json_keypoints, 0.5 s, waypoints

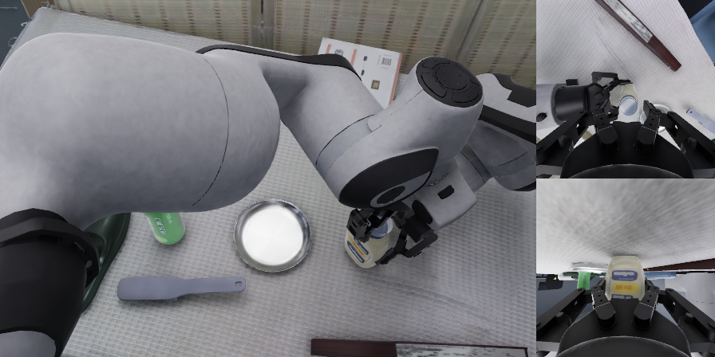R 468 -139 55, -69 61 -40, -66 -75 0, 65. L 466 -146 141, -2 1 -100, -75 66 2, 65. Camera 106 -64 867, 47 13 -87, 26 -97 0
{"right": {"points": [550.1, -212.6, 102.7, 496.2, -107.5, 55.2, 439.5, -171.3, 55.1]}, "left": {"points": [468.3, -147.8, 261.0, 434.3, -118.5, 141.9, 498.2, -174.4, 140.1]}}

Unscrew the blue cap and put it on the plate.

{"right": {"points": [551.2, -214.7, 98.8, 483.6, -126.4, 48.3, 453.7, -161.2, 48.3]}, "left": {"points": [466.9, -143.7, 257.9, 452.0, -130.1, 138.0, 482.1, -156.6, 137.9]}}
